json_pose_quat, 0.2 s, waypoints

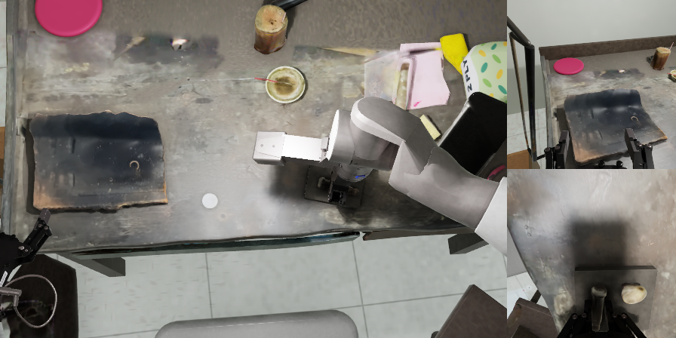R 402 -146 24, 1 1 -100, 96 -28 0, 16. L 359 333 152, 92 -26 -28, -26 -97 5, 70. Camera 162 6 1023, 27 -2 -96, -6 -100 0
{"right": {"position": [0.402, -0.146, 0.024], "rotation": [0.002, -0.800, -0.600, -0.006], "gripper": 0.016}, "left": {"position": [0.359, 0.333, 0.152], "rotation": [0.097, 0.796, -0.089, 0.591], "gripper": 0.070}}

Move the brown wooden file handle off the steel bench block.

{"right": {"position": [0.401, -0.146, 0.024], "gripper": 0.000}}
